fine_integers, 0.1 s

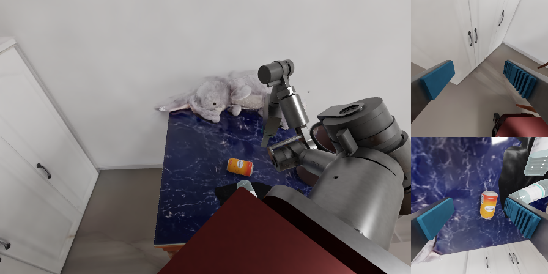R 247 -633 205, 0 1 -100, -54 84 1, 74. L 462 366 68, 75 -1 -66, 0 -100 1, 74. Base. Head -46 46. Camera 32 -55 784, 48 -51 -72, -72 -69 1
24709,-63349,20527,8879,-30111,-151,7356,46151,36620,6757,28552,28,12842,7400,0,0,0,-8008,7982

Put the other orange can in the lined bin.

25382,-62192,19194,8752,-30153,-145,7375,46150,36604,6757,28551,24,12841,7400,0,0,1,-8002,7983
